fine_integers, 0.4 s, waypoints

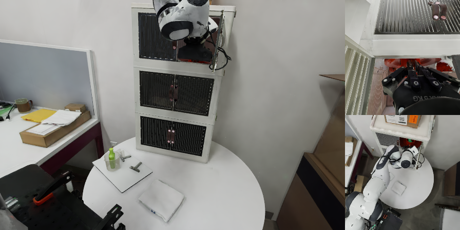R 848 -11 593, 75 24 -62, -29 96 2, 13. Camera 18 -353 685, 80 43 -41, 50 -86 6
84777,-1146,59314,-3172,22231,1830,1291

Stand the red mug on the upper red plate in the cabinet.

85005,-931,58885,-3166,22213,1561,0
